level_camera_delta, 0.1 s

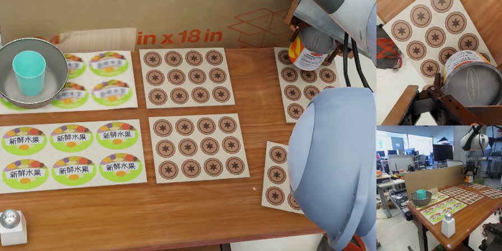R 375 807 579, -1 100 -2, -88 0 47, 69. Camera 861, 17 88 44, 98 -19 0

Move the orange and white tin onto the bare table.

R476483448500491499460
